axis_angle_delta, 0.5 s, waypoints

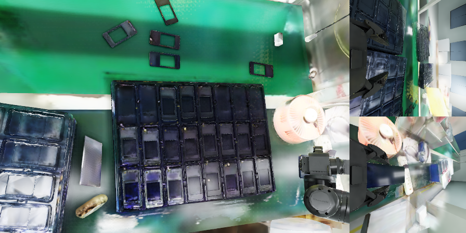R 21 -628 114, -32 -65 -69, -90 44 -1, 77. L 482 448 219, 76 -30 -58, -37 -93 -1, 92. Camera 341 80 845, 3 -37 -93, -37 -87 33

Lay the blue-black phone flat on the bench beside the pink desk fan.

right position: 0.0 0.0 -5.4; rotation: -0.02 0.97 0.25 0.2; gripper: 5.8
